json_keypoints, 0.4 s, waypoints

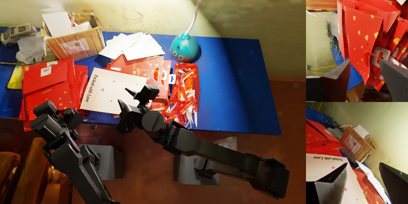R 203 81 258, 71 68 -17, 64 -51 58, 45. L 159 358 143, 66 51 -55, -45 -32 -83, 41. Camera -42 -23 872, 35 1 -94, 5 -100 0
{"right": {"points": [117.4, -0.8, 279.1, 182.0, 97.8, 239.4, 223.4, 64.2, 277.0]}, "left": {"points": [79.4, 297.1, 208.9, 145.1, 348.2, 117.2, 172.7, 367.4, 167.8]}}

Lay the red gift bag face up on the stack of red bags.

{"right": {"points": [117.4, -1.0, 279.1, 182.0, 97.5, 239.5, 223.2, 64.1, 276.9]}, "left": {"points": [76.0, 294.0, 252.9, 133.4, 338.4, 152.6, 165.4, 361.1, 199.5]}}
